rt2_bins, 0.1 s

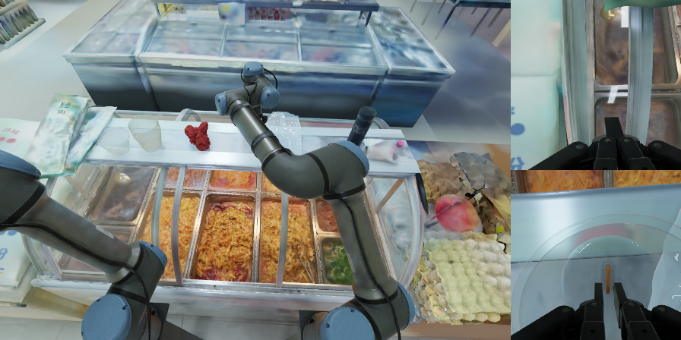R 785 -28 622, 0 -1 -100, -5 -100 1, 12. L 375 870 562, 45 0 -89, 0 -100 0, 1. Camera -66 -61 1406, 62 1 -78, 4 -100 2

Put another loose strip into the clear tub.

0 125 128 147 128 128 128 217 128 128 128 128 128 128 255
